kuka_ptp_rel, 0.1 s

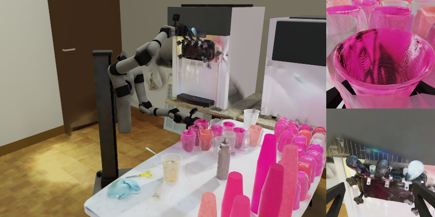R joints -109 42 -50 -100 117 21 5, 454 121 651, 58 82 0, 82 -58 0, 89. L joints -3 -11 -48 -90 -3 21 -3, 526 -283 62, 60 -78 -18, -79 -61 -1, 63. Torso joints 440. Base. Camera 65 -1941 824, 12 93 -34, 99 -12 0

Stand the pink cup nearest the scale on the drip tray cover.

L: PTP_REL {A1 0.00, A2 0.00, A3 0.00, A4 -0.20, A5 -0.02, A6 0.36, A7 -0.01}
L: GRIP(60.2)
